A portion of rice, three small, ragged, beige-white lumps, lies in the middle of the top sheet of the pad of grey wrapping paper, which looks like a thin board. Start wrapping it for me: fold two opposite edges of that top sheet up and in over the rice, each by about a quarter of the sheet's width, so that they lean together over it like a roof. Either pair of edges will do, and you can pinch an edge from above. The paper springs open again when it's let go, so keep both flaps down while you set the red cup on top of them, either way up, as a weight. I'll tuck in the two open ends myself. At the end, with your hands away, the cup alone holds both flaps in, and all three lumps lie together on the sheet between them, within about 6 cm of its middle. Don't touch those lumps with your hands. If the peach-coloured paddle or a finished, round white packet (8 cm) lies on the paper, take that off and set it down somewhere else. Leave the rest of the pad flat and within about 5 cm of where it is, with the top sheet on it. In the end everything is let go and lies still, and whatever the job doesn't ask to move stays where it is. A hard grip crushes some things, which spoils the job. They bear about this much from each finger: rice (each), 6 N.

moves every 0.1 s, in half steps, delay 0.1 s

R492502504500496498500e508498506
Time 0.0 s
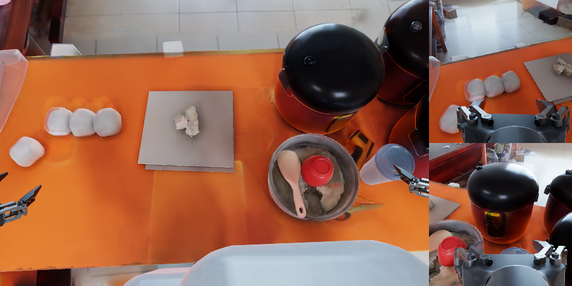C572 R617679302466558574590498543090e618642158 L394678286528560575595496468090e400645150

R469508512496482496500e529492526
R437520522492466492500e557484553
R410530531491450487500e578478581
R390542526489438483500e588472605
R383550515485432481500e589468625
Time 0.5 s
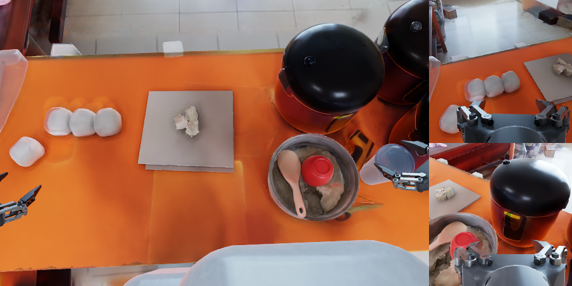C572 R604683307452564560575494566090e628639170 L394678286528560575595496468090e400645150

R382556501483428479500e582466641
R390556492483428479500e568468648
R407556483483434479500e552472643
R427550478485442481500e535476628
R447538479489456485500e520482599
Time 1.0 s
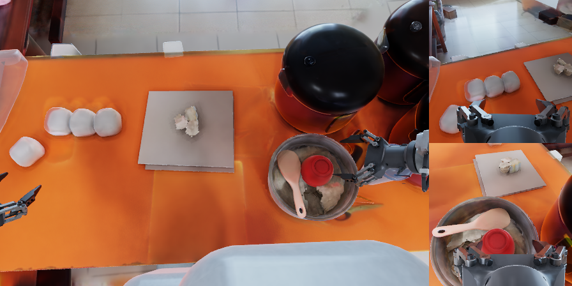C572 R578696305442580517524497597090e645633201 L394678286528560575595496468090e400645150

R469524488492474492500e510488563
R486510495496488498500e504496528
R498506498
hold
hold
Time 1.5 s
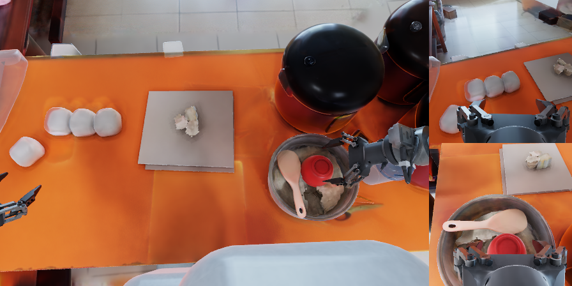C572 R572700303444583504508500600090e647630213 L394678286528560575595496468090e400645150

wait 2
R500510500
R500520500
R500530498
R500538496
R500542496
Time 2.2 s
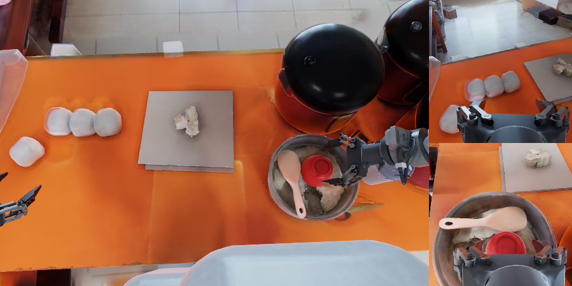C572 R572704304444583505508499600090e647630213 L394678286528560575595496468090e400645150

R500542494
R500530494
R500518496
R500508498500500500494
R500504498500500500494
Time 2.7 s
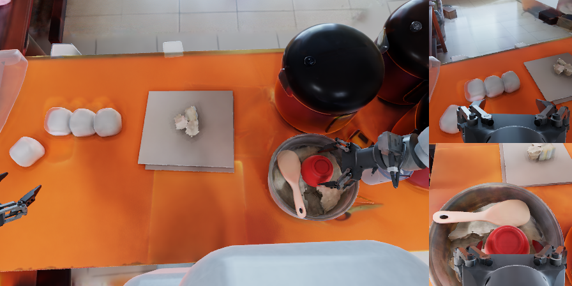C572 R572711303444583504508500600089e647629214 L394678286528560575595496468090e400645150

R500502498500502500488
R500502498498502500488
R498502496498500500488
R498502498500500500490
R498502498500500500494
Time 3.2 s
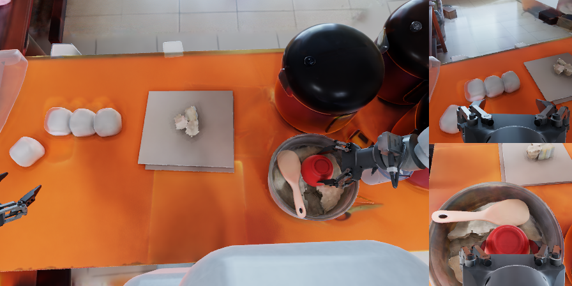C572 R572711303444583505508500600078e647629214 L394678286528560575595496468090e400645150

R498502498500500500494
R500494498500500500494
R502488498500500500504
R506464500
R508442506
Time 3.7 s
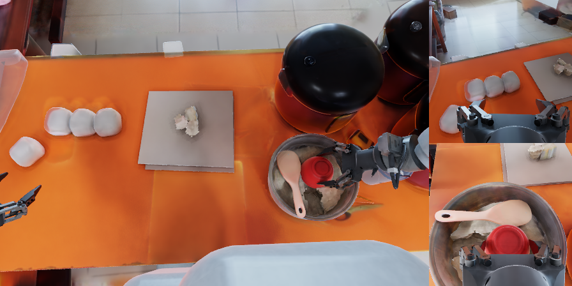C572 R572710302445583503508501600078e647630214 L394678286528560575595496468090e400645150

R493424512504498500500
R481420511
R457438512504494500500
R437456512504492500500
R439470509502490500500
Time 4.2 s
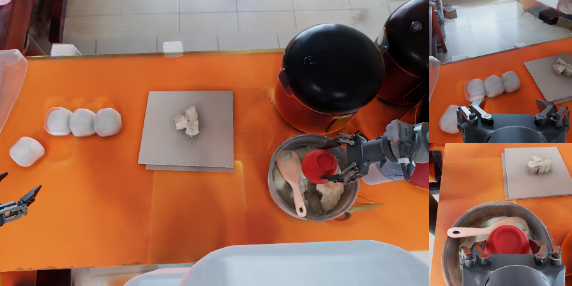C572 R568696302445583502506501600078e647630216 L394678286528560575595496468090e400645150

R437480510504490500500
R429488514504490500500
R425490512502488500500
R425494514502488500500
R429498516502488500500
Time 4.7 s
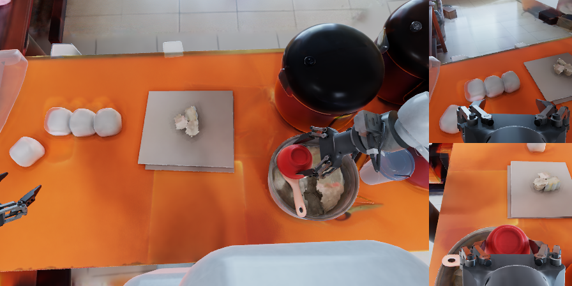C572 R551692305444583499498500600078e647628230 L394678286528560575595496468090e400645150

R437500514500488498500
R457502512500492498500
R465502512
R469502512500496500500
R471502510
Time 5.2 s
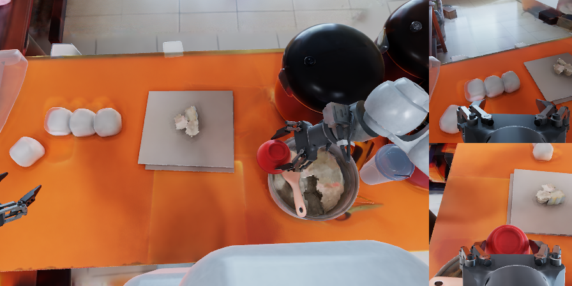C572 R539693308445583496492500600078e645625244 L394678286528560575595496468090e400645150

R477502513500496500500
R481502509
R485502509
R488500507502498500500
R490500507
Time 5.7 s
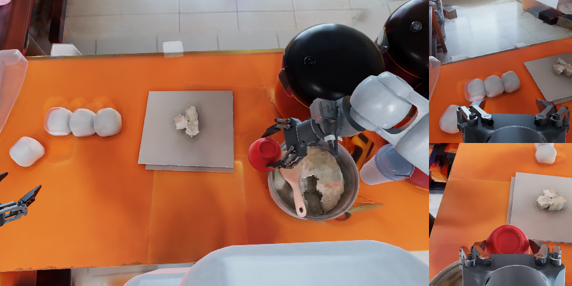C572 R533693309445583494489500599078e643624251 L394678286528560575595496468090e400645150

R490500507500498500500
R490500507
R490500507
R494498506
R498498504
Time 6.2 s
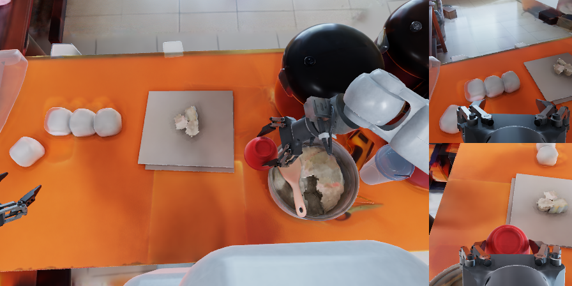C572 R531694310445583493487500599078e642624254 L394678286528560575595496468090e400645150

R500498504
R500498504
R500498504
R500498504
R500498504
R500498504
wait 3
R496500508500498500500e498500508
R484506527500496500500e486496533
R467514550500492500500e468494566
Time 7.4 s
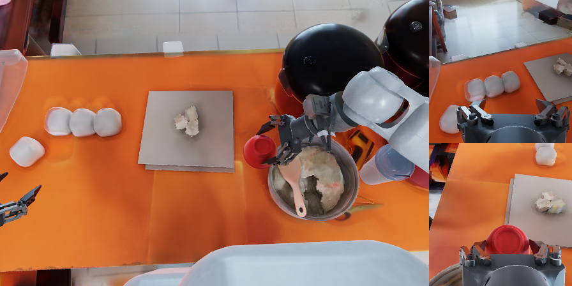C572 R530694312445583493487500599078e640624257 L394678286528560575595496468090e400645150

R448522569498488500500e446494597
R425530580498486498500e425496620
R403538583498484498500e402500631
R381542579498482498500e382504630
R368544571498482498500e369510621
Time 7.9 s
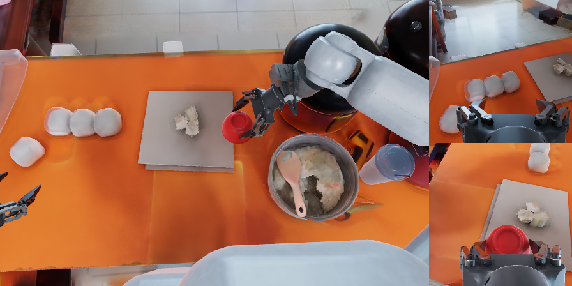C572 R514699332446583487477500597078e624623281 L394678286528560575595496468090e400645150

R361542554498480500500e362514604
R364540538500482500500e365516584
R378536525500486500500e380516563
R401528512500488500500e405514543
R440518505500492500500e439510525
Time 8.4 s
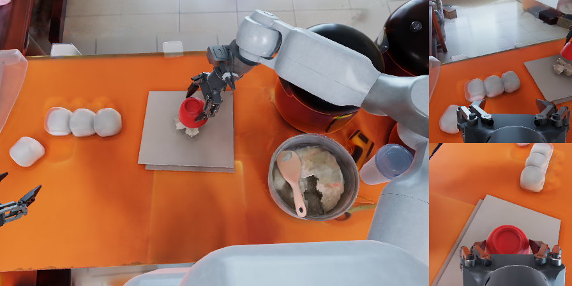C572 R483707344448583481465500594078e596626302 L394678286528560575595496468090e400645150

R474510499e473504511
R496506498
R502504498
R502504498
R502504498
R502502498
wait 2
L502500504e498500502
L507496516502502498500e487498509
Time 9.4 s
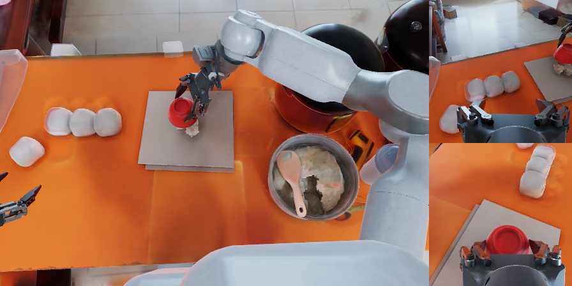C572 R477709345448583479462499593078e589627305 L393678286528560575595496468090e400644151

L516494535504504496500e475494519
L525492554506504496500e464492530
L534492566508504494500e456490540
L544492577508506492500e447486549
L553494583506506492500e440482563
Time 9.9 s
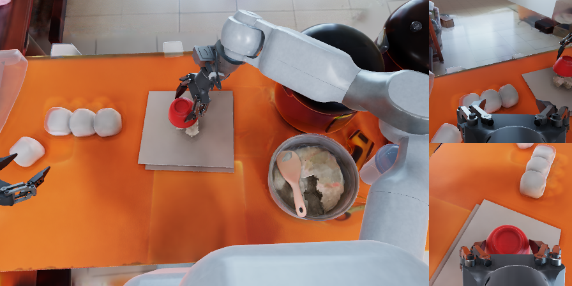C572 R477709345449583479462500593078e589627305 L399676298532554577593494465090e392643158

L559498587505504490500e438480573
L567504590503502488500e439478583
L573512588501500488500e441474593
L579522585495500488500e444472601
L582536577491498487500e450472609
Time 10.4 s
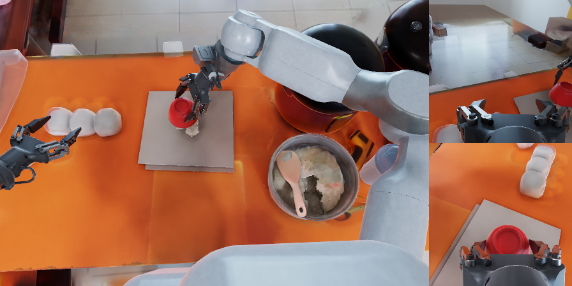C572 R477709345449583479462500593078e589627305 L416676322538548579592486464090e377637179

L580546569486494491500e457470616
L579560555480494493500e465468620
L578572542478494497500e475468623
L568586530474490503500e485468625
L563592512472490506500e495472622
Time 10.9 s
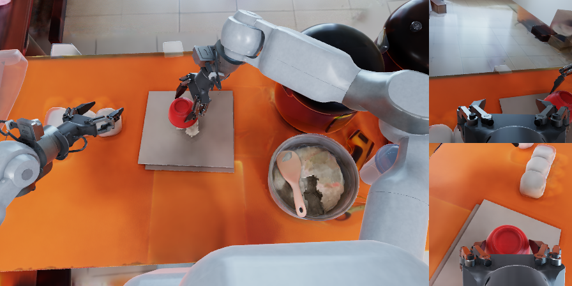C572 R477709345449583479462500593078e589627305 L435689337536558573593476473090e367629210

L556592499471490508500e505470618
L541596484469490514500e512468613
L528592474471490518500e518474605
L518584467473492520500e523476595
L508578458475492521500e527480586
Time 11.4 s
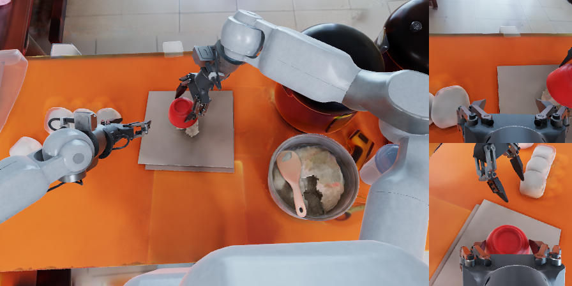C572 R477709345449583479462500593078e589627305 L447712335521578559598482489090e369622238

L500564460477494521500e528482574
L496554462479496519500e526486564
L494540470485496517500e523488549
L491530475489496513500e518492535
L495516484494498508500e511496521
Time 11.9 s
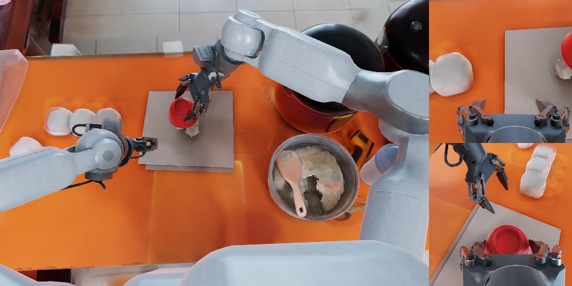C572 R477709345449583479462500593078e589627305 L447726327505590544600497496090e376618255

L496506494e504498506
hold
hold
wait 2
L500510502500500500483
L500520504500500500483
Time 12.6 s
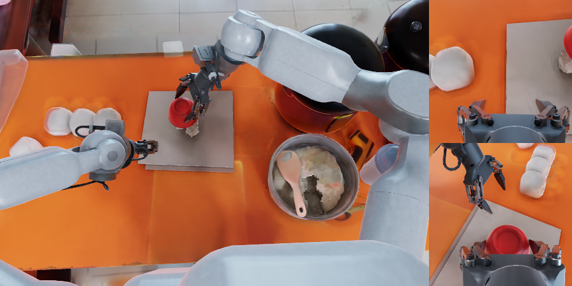C572 R477709345449583479462500593078e589627305 L447727325502590543600499497087e377617257

L498524502500500500460
L498522500500500500462
L500520500500500500473
L500516500500500500490
L500512500
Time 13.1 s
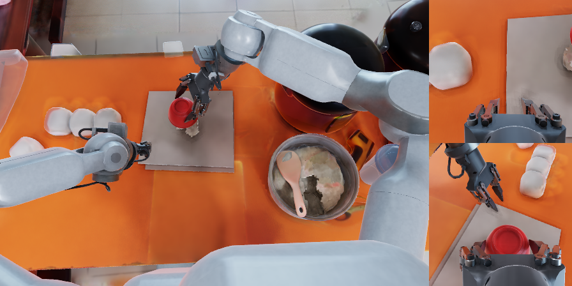C572 R477709345449583479462500593078e589627305 L447732326502590543600499497039e378619259

L500510500
L500506500500500500462
L500504500500500500462
L500502500500500500474
L500500500500502500493
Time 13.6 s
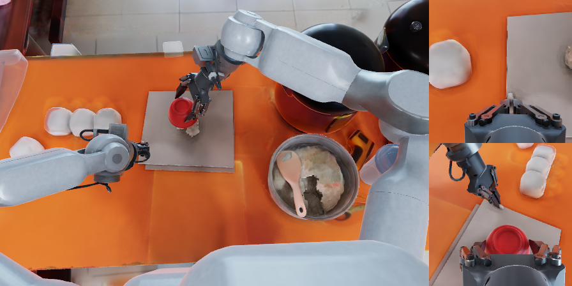C572 R477709345449583479462500593078e589627305 L447734326502590543600499497008e378620260

L500500500500502500493
L500500500500500500493
L500488500
L502476500
L504476500
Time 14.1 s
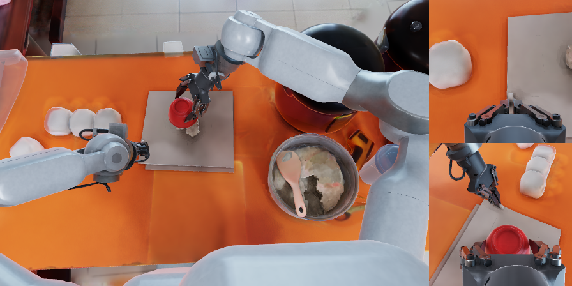C572 R477709345449583479462500593078e589627305 L447733326502591542600499497008e378619260

L508474500
L510472499
L510478501
L506490500
L502496500
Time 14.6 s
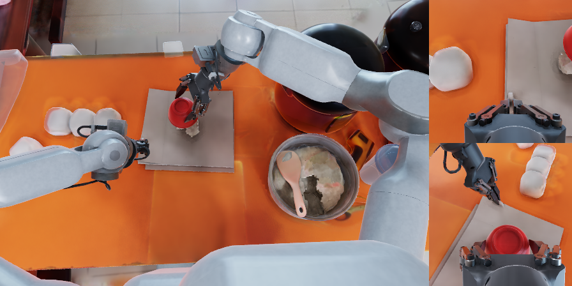C572 R477709345449583479462500593078e589627305 L448728326502590543600499497008e377617258

hold
hold
hold
hold
L506488498
L512478499
